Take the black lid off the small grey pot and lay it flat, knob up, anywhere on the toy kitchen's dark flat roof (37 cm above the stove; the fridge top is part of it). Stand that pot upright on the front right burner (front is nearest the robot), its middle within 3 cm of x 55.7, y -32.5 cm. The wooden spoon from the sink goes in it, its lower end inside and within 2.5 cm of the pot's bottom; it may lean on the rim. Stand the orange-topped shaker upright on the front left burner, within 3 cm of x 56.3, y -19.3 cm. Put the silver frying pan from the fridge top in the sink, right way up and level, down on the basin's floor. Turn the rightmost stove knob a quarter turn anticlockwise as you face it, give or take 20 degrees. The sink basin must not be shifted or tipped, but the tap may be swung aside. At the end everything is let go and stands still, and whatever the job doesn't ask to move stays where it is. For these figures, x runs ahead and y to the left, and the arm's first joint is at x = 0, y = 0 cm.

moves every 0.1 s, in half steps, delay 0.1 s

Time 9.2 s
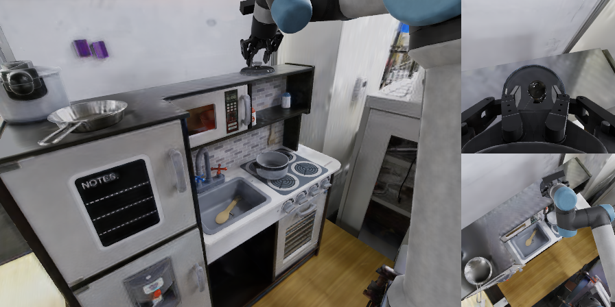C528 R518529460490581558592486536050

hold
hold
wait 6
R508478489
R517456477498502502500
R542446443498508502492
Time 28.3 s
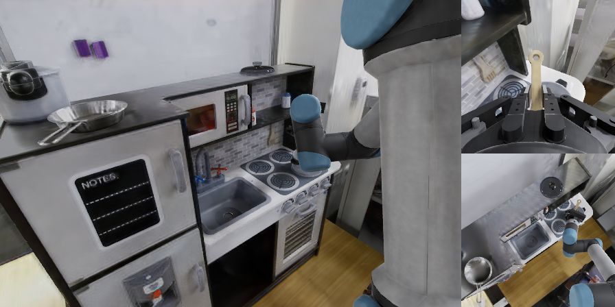C528 R565598453527562573592506461017

R534600525503500491490
R518588513
R509572509
R505550505
R503532504
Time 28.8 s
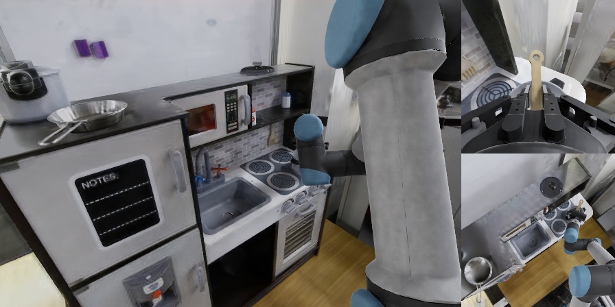C528 R569611456529561574592503461017

R503518504500500500518
R503510504502500500518
R503506504502500500518
R503504504502500500518
R500504502500500500510
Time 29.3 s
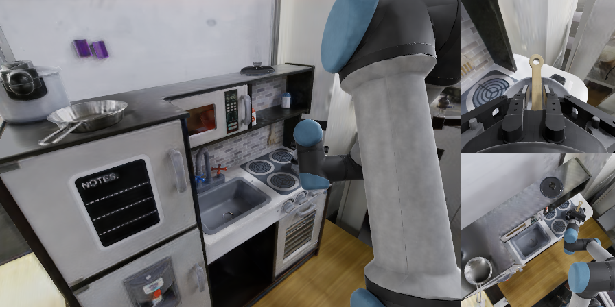C528 R569613456529560574592503461034

hold
hold
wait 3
R493480481
R486460464
R470420434496498501500
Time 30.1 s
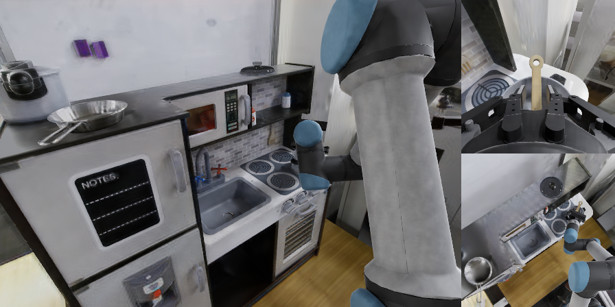C528 R569612456529561574592503461034

R456386409492496499500
R444354393482492499500
R434334384474490500500
R427322379467488499500
R421316376464486499500
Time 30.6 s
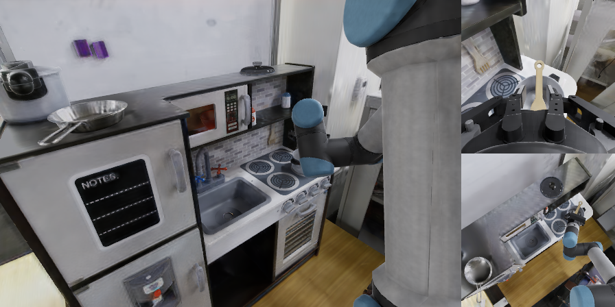C528 R562593443527566570593500464034

R412318374462484500500
R404320373462484500500
R390326373462484502500
R380332370464484501500
R367342370466484503500
